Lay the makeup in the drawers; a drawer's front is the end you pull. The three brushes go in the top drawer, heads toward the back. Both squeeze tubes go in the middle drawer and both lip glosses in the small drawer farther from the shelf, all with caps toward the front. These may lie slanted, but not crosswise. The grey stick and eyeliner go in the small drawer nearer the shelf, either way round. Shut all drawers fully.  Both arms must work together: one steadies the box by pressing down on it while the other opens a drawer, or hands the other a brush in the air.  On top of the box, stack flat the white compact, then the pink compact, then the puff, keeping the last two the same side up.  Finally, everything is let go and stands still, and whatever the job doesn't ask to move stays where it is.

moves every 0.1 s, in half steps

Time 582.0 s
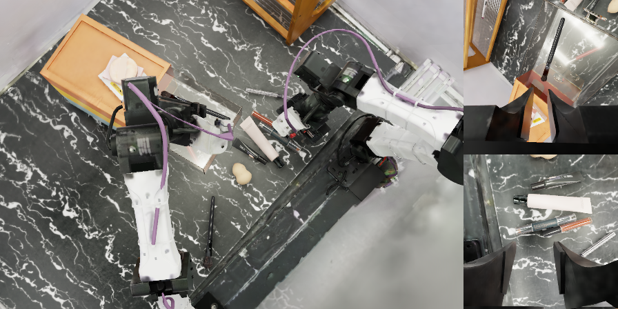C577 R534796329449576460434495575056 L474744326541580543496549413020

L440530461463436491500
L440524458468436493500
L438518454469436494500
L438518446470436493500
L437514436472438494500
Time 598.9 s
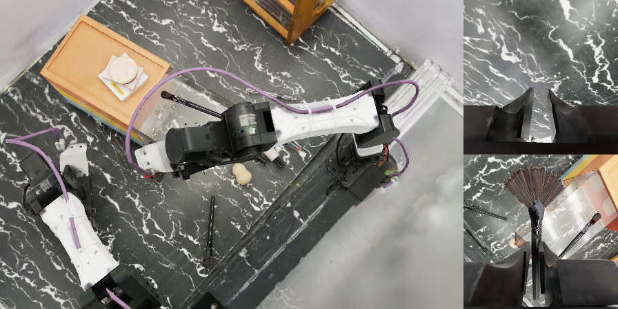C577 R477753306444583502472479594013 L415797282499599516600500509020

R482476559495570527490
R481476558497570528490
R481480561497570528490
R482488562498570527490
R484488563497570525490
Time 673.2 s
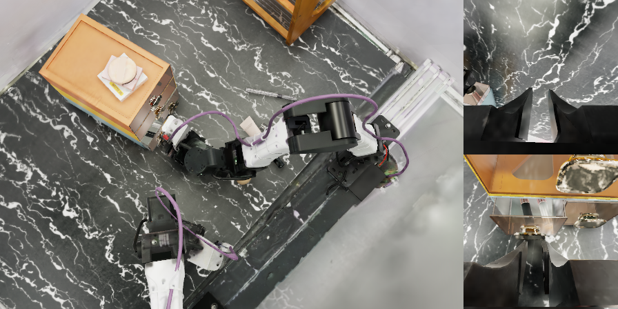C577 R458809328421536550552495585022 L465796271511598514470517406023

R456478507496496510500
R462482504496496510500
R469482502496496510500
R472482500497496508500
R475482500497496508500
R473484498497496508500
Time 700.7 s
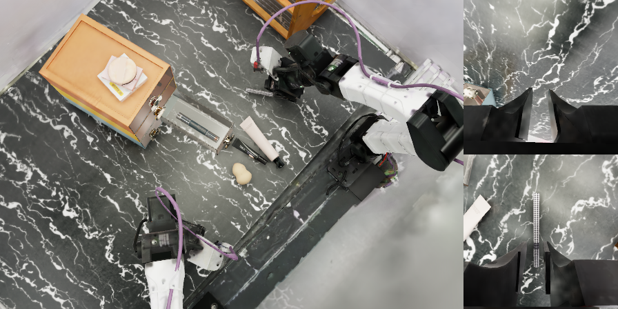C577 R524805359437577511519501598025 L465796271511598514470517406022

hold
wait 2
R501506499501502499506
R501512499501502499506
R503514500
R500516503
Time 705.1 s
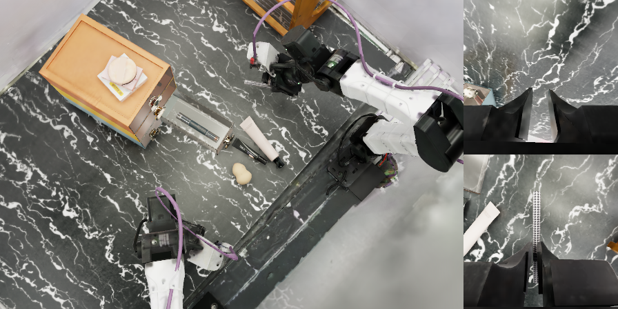C577 R520797358437577511519501598009 L465796271511598514470517406022

R437440470499528496492
R430454471501536499492
R445470487501536499492
R438474494503538503492
R428472495506542506492
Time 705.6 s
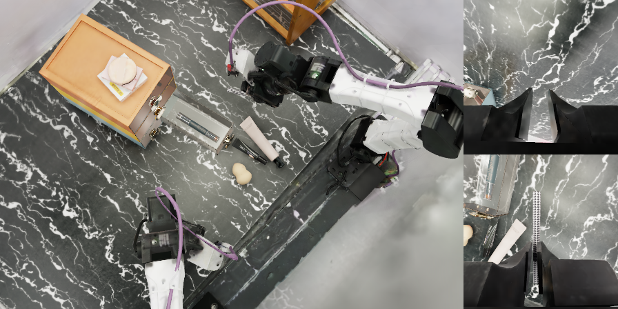C577 R510791349441580515528502596009 L465796271511598514470517406022

R410466488508542509492
R419468492510536510492
R418468496510538513492
R415472499511542517492
R398470490513542519492
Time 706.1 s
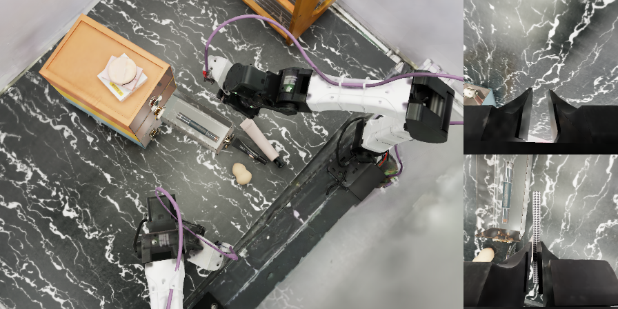C577 R498789343445580525541500591009 L465796271511598514470517406022

R411474492511536517492
R408476495512538521492
R405478495512540524492
R405480492512538524492
R417502495511530523492
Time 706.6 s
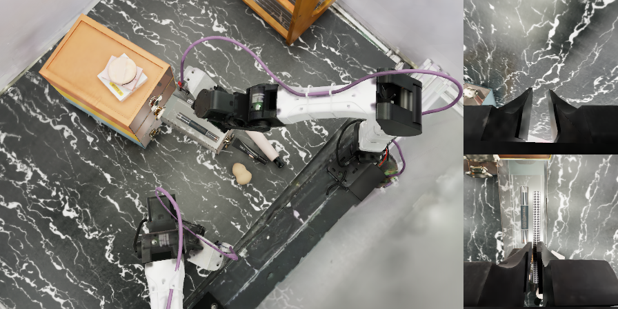C577 R485790338448578535553498585009 L465796271511598514470517406022

R436518504511526523492
R453532512510522521492
R462540512508518520492
R473536510508514517492
R476534510508510514492
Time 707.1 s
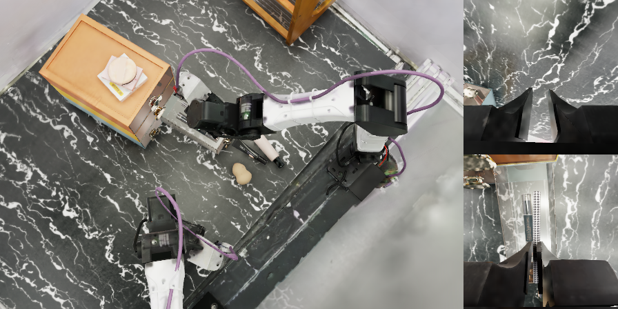C577 R481798338449576539559498581009 L465796271511598514470517406022

R473526510510510516492
R472524508508508517492
R477524508508508514492
R479518507507508513492
R479512507507508513492
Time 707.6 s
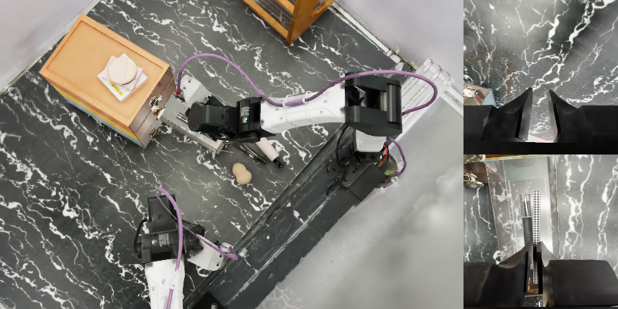C577 R481803338447575539559499581009 L465796271511598514470517406022

R479512507507508513492
R482516507508508511492
R483518505507508510492
R483514505507508510492
R484508507508508511492
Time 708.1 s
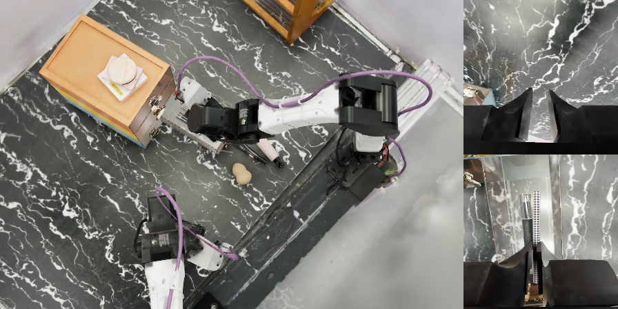C577 R480806338447575539559499581009 L465796271511598514470517406022

R484502507508508511492
R484500507508508511492
R484498507507508510492
R484498507507508510492
R487498507506508509492
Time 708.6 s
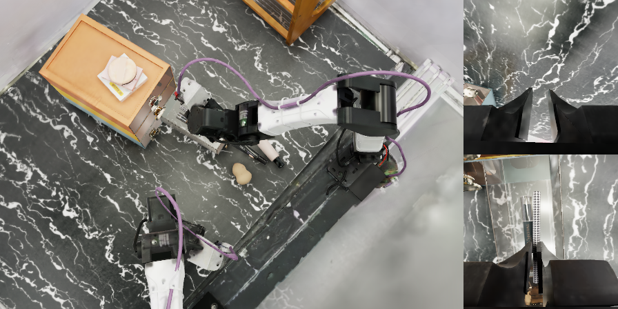C577 R479806338446574541560499580009 L465796271511598514470517406022

R490498507504506507492
R494498506503504506492
R496498504
R499498501
hold
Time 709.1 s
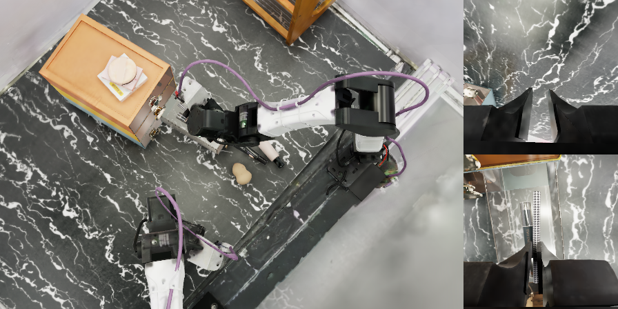C577 R478806339445571544562500578009 L465796271511598514470517406022

hold
hold
R501500499499500499514
R501500499499500499509
R501500499500500497508
hold
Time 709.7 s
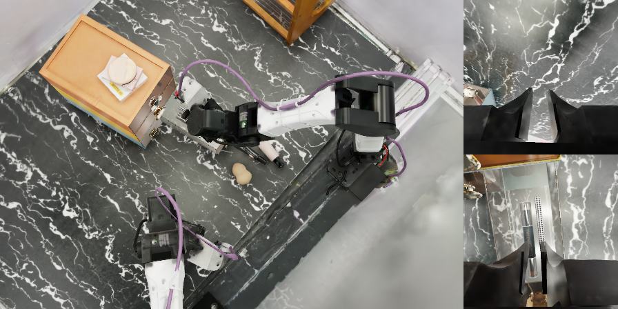C577 R478806339445571544562500578018 L465796271511598514470517406022

hold
hold
hold
hold
R499474496
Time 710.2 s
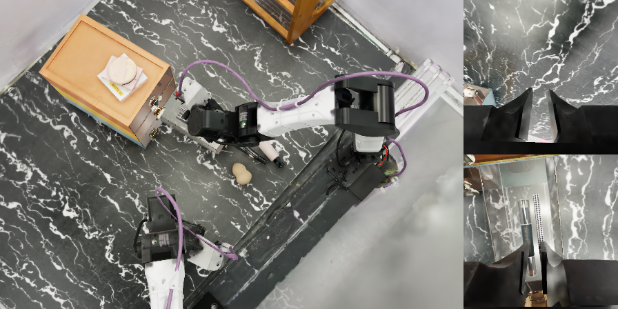C577 R479807339446572544562499578018 L465796271511598514470517406022

R501450493
R504428490
R510412490
R520400486500500503500
R530398482500498500500
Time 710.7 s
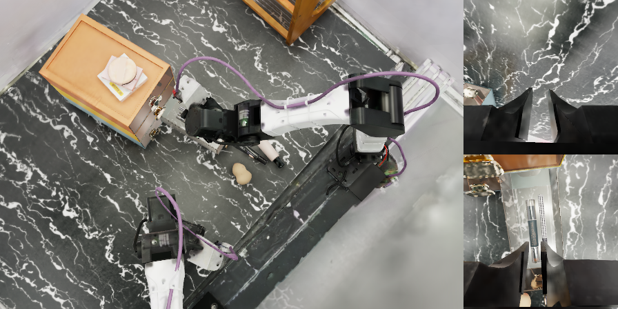C577 R479796336446573543561499579018 L465796271511598514470517406022

R551418469500496494500
R571438458499494487500
R580456456497494486500
R584482460499494490500
R584502463499494496500
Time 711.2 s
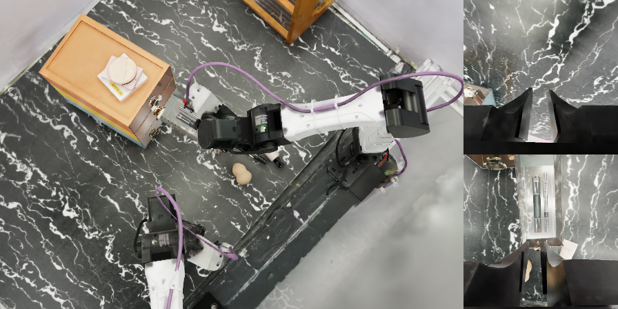C577 R489787327447576538557497582018 L465796271511598514470517406022

R589522466500494497500
R571526478
R557542487501498501500
R545556492503498509500
R548568492503498511500
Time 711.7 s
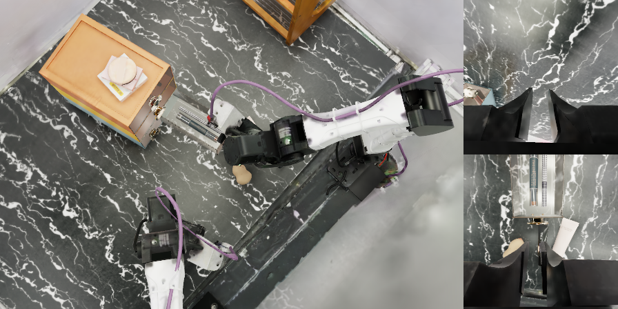C577 R503795322449578536552495585018 L465796271511598514470517406022

R520566495501498516500
R486556503500500523500
R459548515500502523500
R447544523501500518500
R430524537504500521500
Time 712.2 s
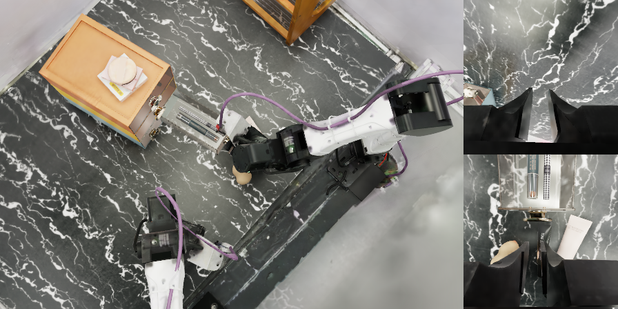C577 R502807322445575536552497585018 L465796271511598514470517406022

R419508549508500526500
R412498550515496533500
R406494550519494537500
R415488544521494538500
R413482551522496543500
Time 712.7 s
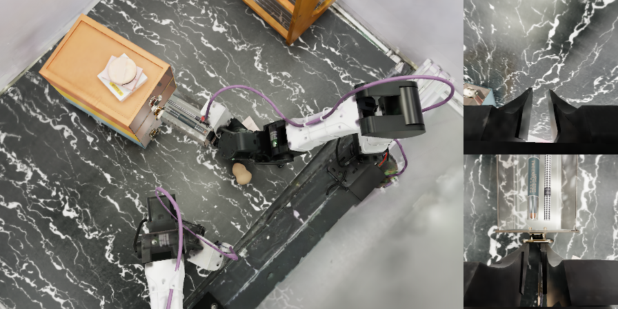C577 R489810330435564540552499585018 L465796271511598514470517406022

R410476557525498546500
R416474554524498544500
R416470557524500544500
R420464553524500544500
R424462551522500543500
